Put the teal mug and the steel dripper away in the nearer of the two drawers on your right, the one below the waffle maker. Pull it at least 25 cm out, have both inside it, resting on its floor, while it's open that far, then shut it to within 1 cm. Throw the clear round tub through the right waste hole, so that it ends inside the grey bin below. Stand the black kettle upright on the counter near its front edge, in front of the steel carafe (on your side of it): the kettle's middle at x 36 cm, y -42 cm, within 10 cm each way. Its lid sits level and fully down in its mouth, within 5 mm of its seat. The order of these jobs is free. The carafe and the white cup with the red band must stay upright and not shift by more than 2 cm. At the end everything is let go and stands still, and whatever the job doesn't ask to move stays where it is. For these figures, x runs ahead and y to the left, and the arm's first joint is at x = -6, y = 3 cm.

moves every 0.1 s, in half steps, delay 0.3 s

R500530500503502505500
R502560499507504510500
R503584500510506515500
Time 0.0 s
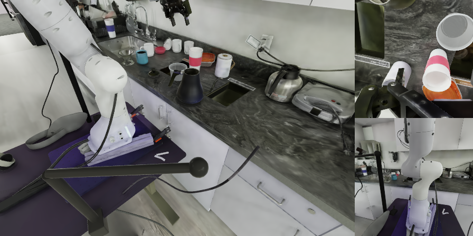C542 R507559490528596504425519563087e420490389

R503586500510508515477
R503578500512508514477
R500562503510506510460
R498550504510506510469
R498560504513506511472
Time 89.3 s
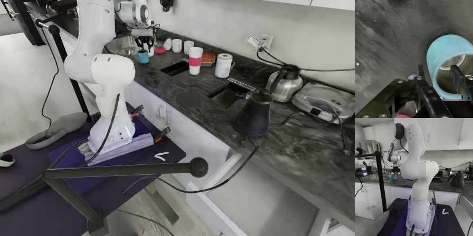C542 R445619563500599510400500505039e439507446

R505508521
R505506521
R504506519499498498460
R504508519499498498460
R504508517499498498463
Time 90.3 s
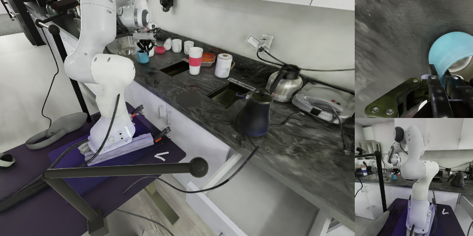C542 R445623566500599511400499505010e440510450

R501502494
R501502494
R501502494
R501502494
R501488494
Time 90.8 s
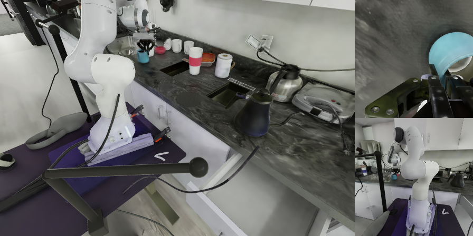C542 R445623566500599511400500504010e440511451

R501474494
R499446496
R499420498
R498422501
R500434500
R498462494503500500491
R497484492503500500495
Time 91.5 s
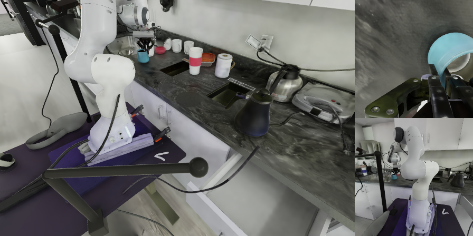C542 R446620566500600509400500504009e440510450

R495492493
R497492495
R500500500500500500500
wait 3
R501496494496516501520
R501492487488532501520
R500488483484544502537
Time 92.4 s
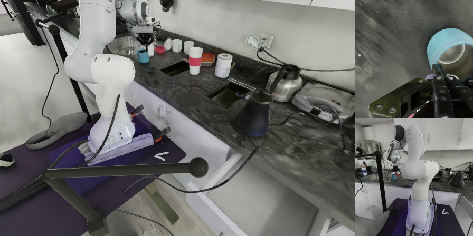C542 R446614566500600509400500504000e439509448

R500484486482550503528
R499506496488538501520
R496528505494526502511
R495546511498516501500
R495542513498512501500
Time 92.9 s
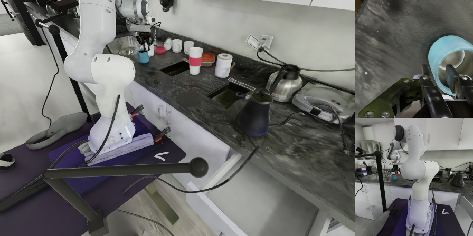C542 R446613562500600501402500521032e439509448

R494538516500508500500
R496532518503508500500
R495526521504508499500
R497524520504508499500
R497522520504506499500
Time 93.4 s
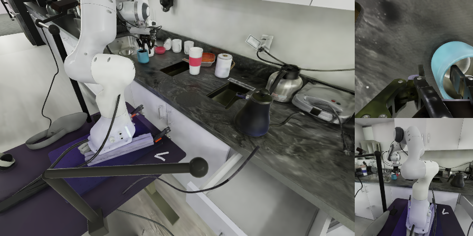C542 R446619561500600498404500527039e440511450

R497522517504506499500
R497524517504506499500
R497522517504506499500
R498518514504506499500
R498512514503506498500
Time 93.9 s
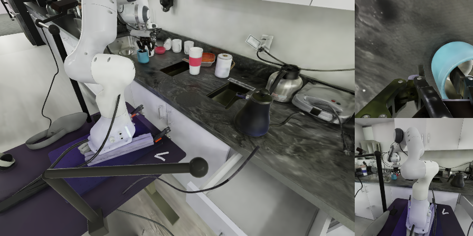C542 R446623561499600498404500527039e440512452

R498508514503506498500
R498506514503506498500
R499506513503506498460
R498506511503506500460
R499504508503504500463
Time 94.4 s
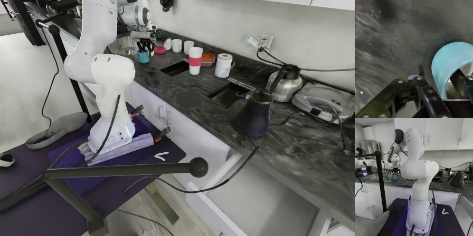C542 R446625562500600498404500528039e440513453

R497502507501502502472
R498500504501502502481
R498500501500500503489
R498500501498500501489
R498500501498500501489
